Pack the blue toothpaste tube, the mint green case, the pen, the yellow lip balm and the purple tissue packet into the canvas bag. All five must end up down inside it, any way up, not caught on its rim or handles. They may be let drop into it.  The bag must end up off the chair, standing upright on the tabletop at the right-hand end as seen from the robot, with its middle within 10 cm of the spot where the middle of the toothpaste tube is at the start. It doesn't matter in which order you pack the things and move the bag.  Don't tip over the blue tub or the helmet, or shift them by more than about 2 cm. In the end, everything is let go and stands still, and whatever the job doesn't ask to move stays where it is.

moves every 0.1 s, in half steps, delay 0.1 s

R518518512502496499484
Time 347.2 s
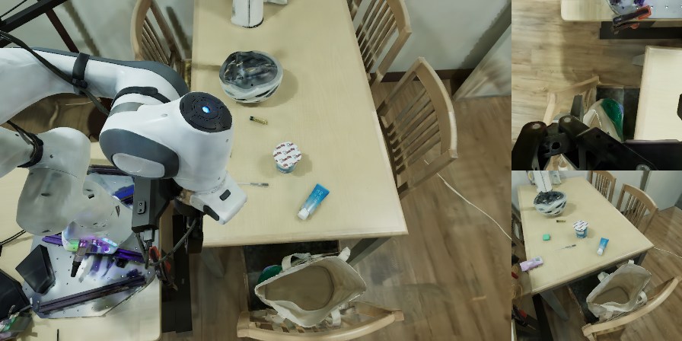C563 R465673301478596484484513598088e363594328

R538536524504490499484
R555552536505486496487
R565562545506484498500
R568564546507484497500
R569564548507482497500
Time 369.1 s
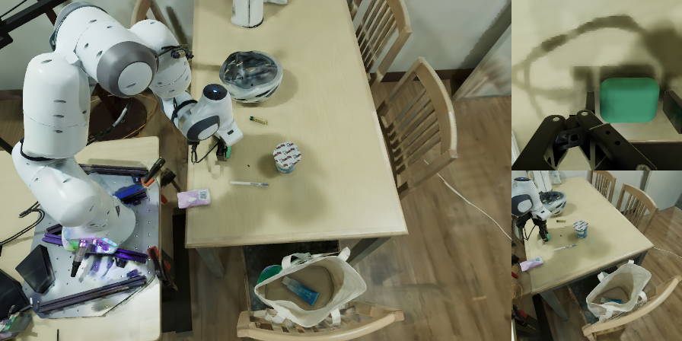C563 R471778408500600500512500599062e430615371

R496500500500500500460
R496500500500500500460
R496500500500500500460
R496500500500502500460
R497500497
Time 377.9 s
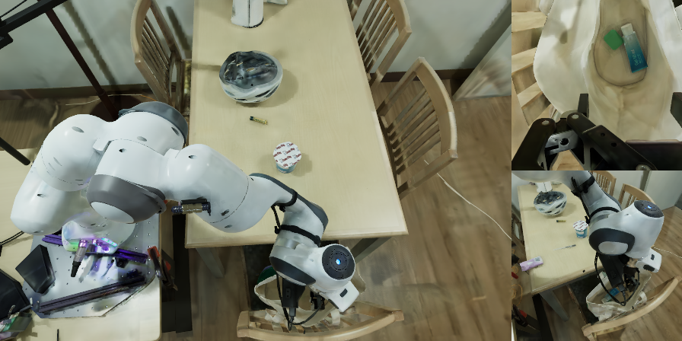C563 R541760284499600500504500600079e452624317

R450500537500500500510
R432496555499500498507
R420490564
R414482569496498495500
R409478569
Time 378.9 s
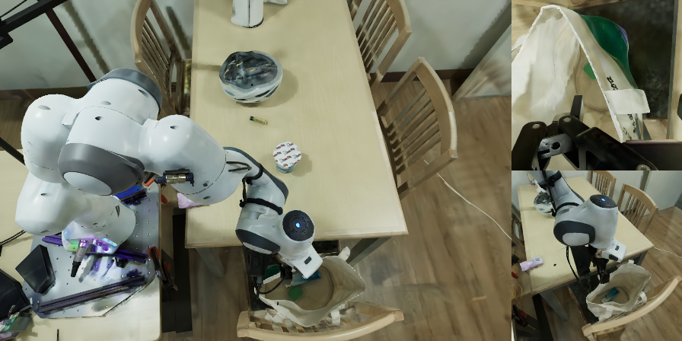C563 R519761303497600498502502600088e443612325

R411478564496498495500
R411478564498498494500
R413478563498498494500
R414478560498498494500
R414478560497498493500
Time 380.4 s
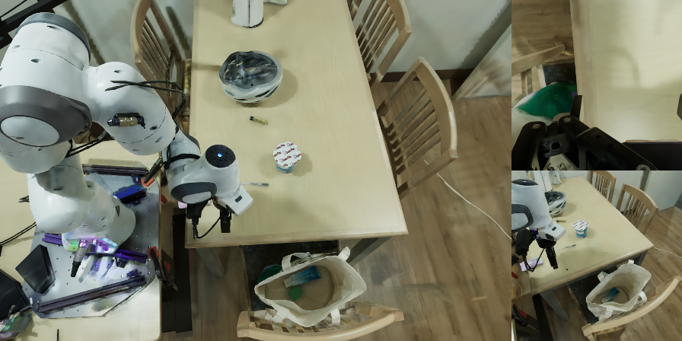C563 R475760338497599490497510599088e420598338

R421484566501500493500
R421486566502500495500
R424490567504500494500
R428492563504500494500
R446492548505500496500
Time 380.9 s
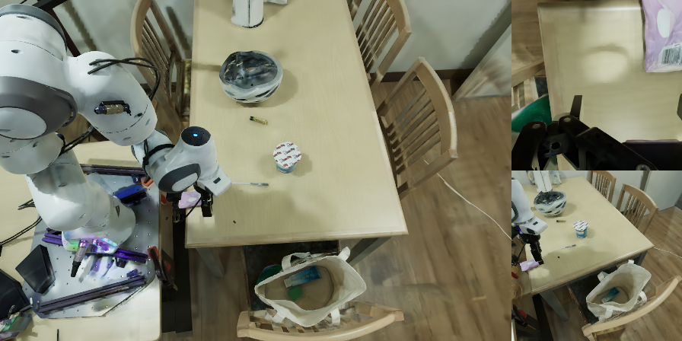C563 R461759350498599488496512599088e413595339

R455498539505500496500
R466502533505500496500
R470506532505500496500
R473510530505500496500
R478510526
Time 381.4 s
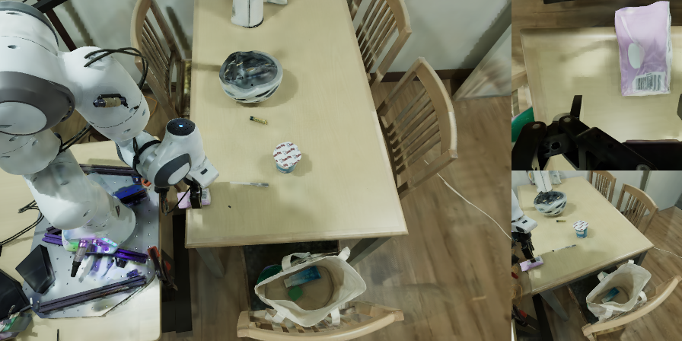C563 R454760355499599487495512599088e411595340

R482512520
R483512517
R485514517
R485514517
R487512516
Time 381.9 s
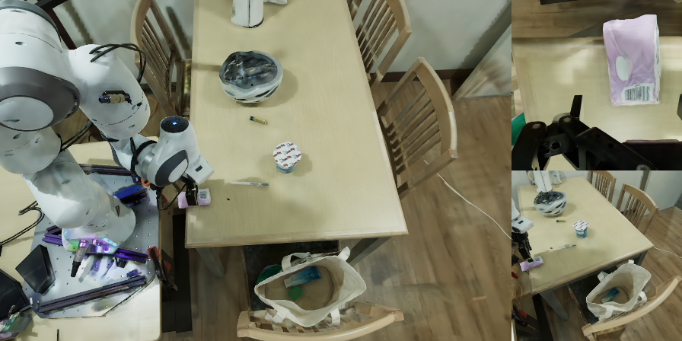C563 R450762358500599488495512599088e412595342

R490510513
R496506510
R499504509
R501502508
R501502508
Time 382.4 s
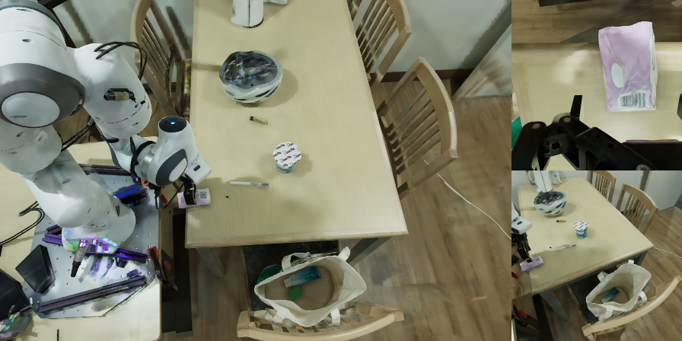C563 R448763359500599488495512599088e413596344

R501502508
R500502504
hold
hold
hold
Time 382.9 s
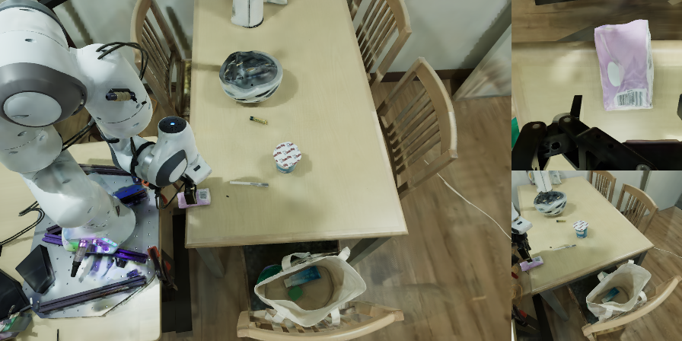C563 R449763360501599489495511599088e414596345

hold
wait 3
R497526503500486500500
R493556505500474500500
R494574502499476503500
R501588497496484501500
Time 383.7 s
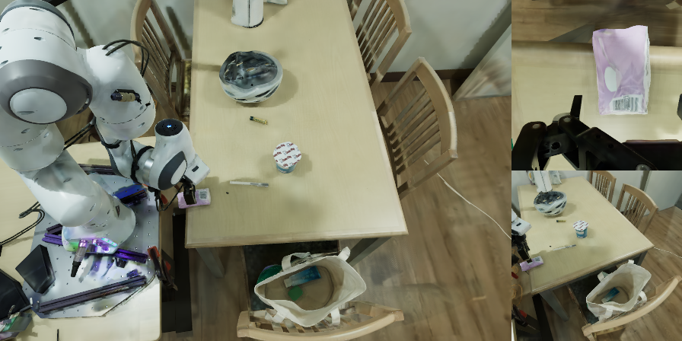C563 R447764361502600491490509599088e416597346

R513578495494492500500
R517564495494496500500
R518544497493496499500
R519528499
R518516501
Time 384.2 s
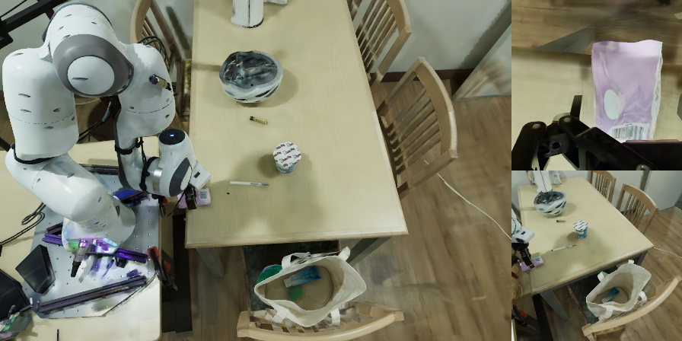C563 R446776360501600490484510598088e425609365

R514508503
R513506501499500498460
R513504501499500498460
R512504502499500498460
R512504502499500498460
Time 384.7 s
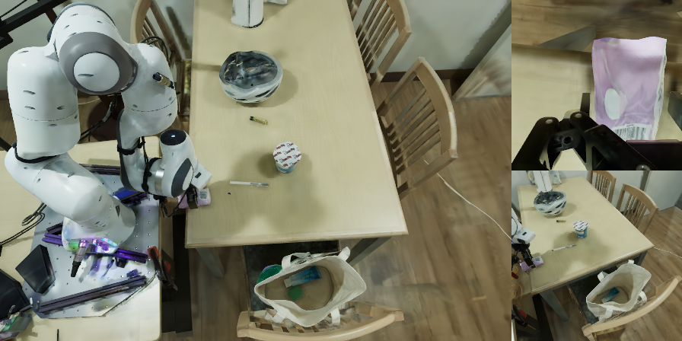C563 R447777361501599490483510598070e426610368

R507504501500500500460
R504502500500502500460
R502502499500502500460
R500502500500502500460
hold
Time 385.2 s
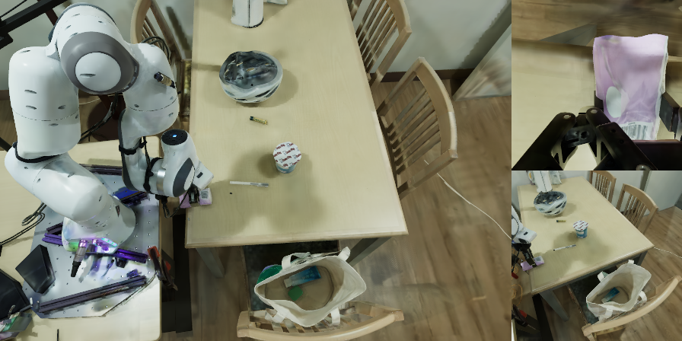C563 R448777361502599490484510598054e426611368

hold
hold
hold
R496470501
R498442501
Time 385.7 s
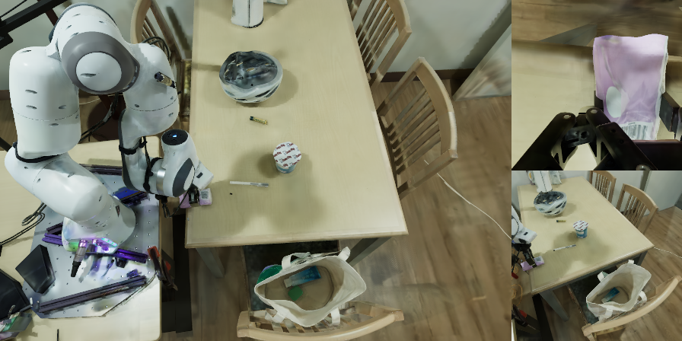C563 R448777361502599490484510598054e426610367

R506414493
R513390488502496499490
R527382472504494499490
R536384455504492499490
R542404444502488499490
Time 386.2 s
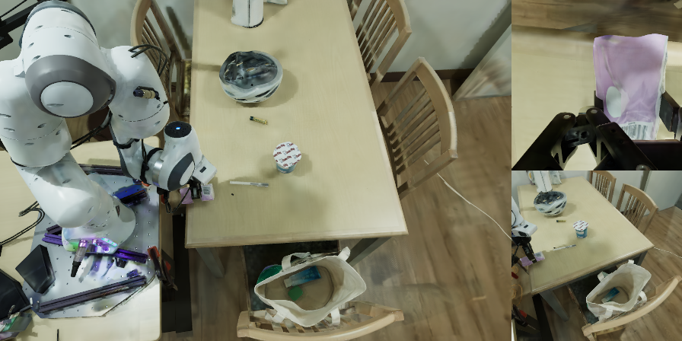C563 R452767361501599490484510598054e421601350

R545424439502486499490
R548446438503486501490
R554462435501486502490
R558476434501486502490
R566484433501486502490
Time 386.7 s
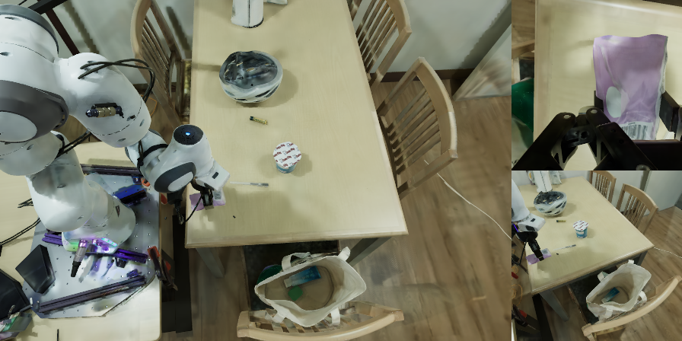C563 R463757351502600492478508597054e412594337

R572490432501488502490
R574496432500488504490
R574502432500486504490
R575506433498486505490
R575508435500486504490
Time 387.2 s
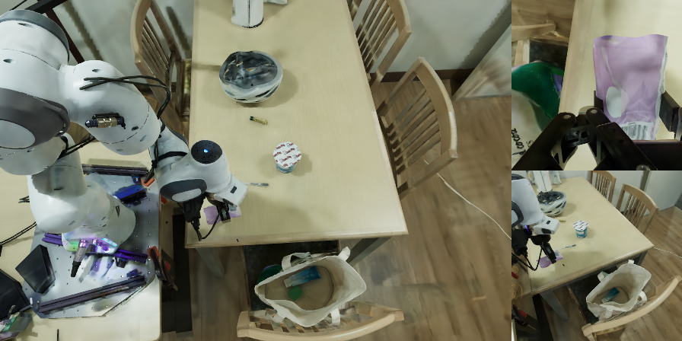C563 R475755341503600494472506596054e414595335

R576508437500486504490
R577508439500486504490
R579506438500486506490
R579506438500486506490
R579506440502486506490
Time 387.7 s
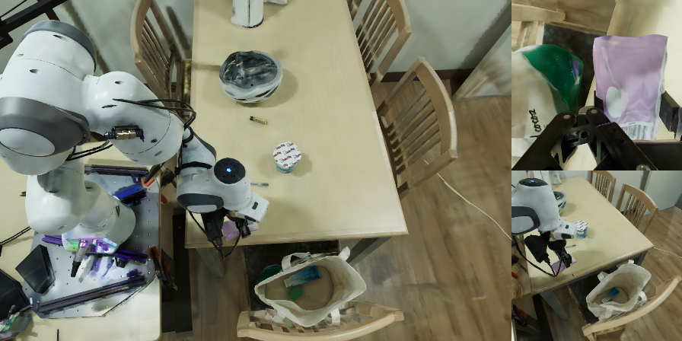C563 R488756329503600495466506594054e422598334

R579506440501486504490
R579506440501486504490
R579506438502486506490e546528464
R581504438502488506490e545530462
R582504437502488506490
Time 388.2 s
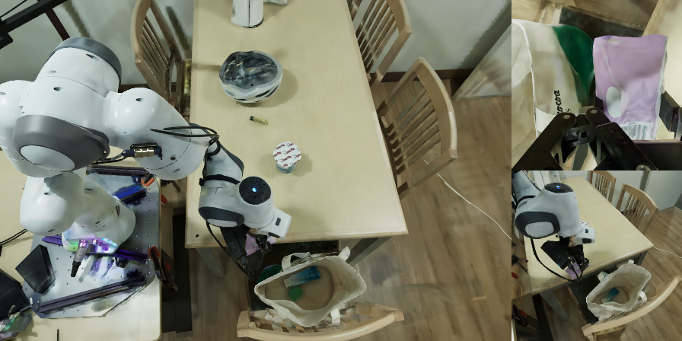C563 R503758318502600496458505591054e431603330

R582504435501486504490
R582504437501486504490
R581504438501486504490
R582504437503486503490
R582502437503486503490
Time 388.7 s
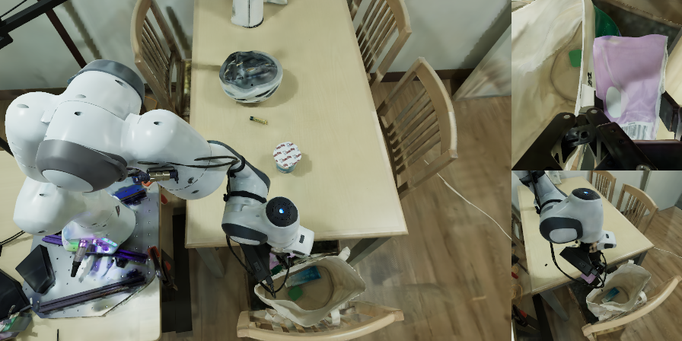C563 R517759307502600497452504588054e439609324

R584502436504488505490
R584502436504488505490
R581502439503488503490
R573502445501488504490
R561500454501490504490
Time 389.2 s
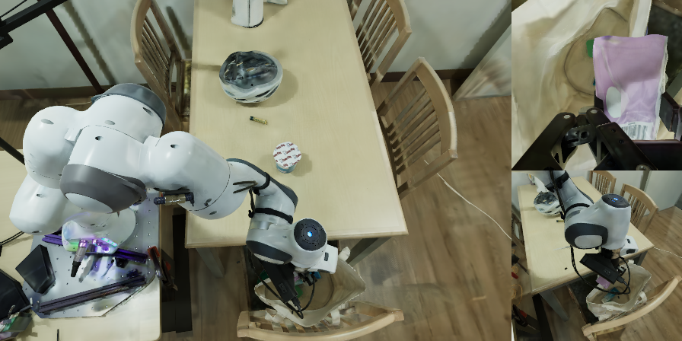C563 R531760296501600499447502585054e445616318

R543498468501492504490
R536496472501494504490
R531494475501494502490
R528492474501494502490
R524490475501494502490
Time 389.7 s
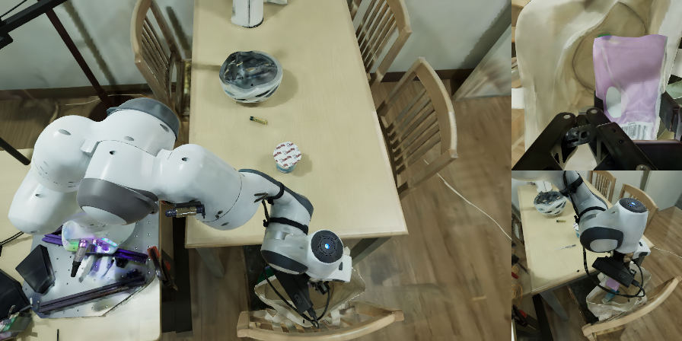C563 R538761291501600499444501583054e450621315

R523490476501494504490
R521490477501494504490
R521490477
R519490477
R514490481
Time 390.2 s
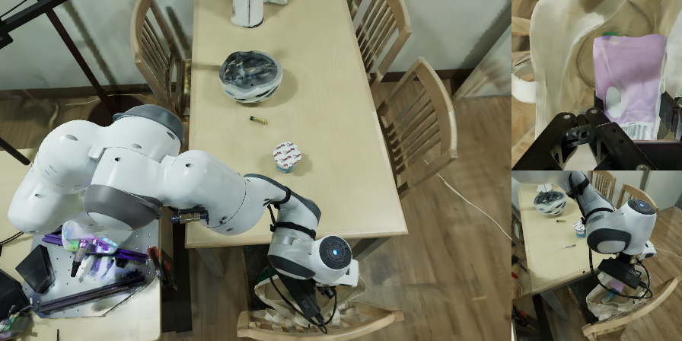C563 R542761289500600500443500582054e451624314

R509490486
R504490490
R503488490
R501488491
R501488491
